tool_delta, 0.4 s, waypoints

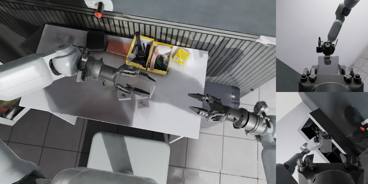R 180 790 189, -95 -16 28, 12 65 75, 75. L 41 768 232, 95 15 -28, -30 75 -59, 54. Camera 1113, 0 96 27, 100 0 0

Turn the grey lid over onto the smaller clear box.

R502501496499501500499 L426581528458480505493
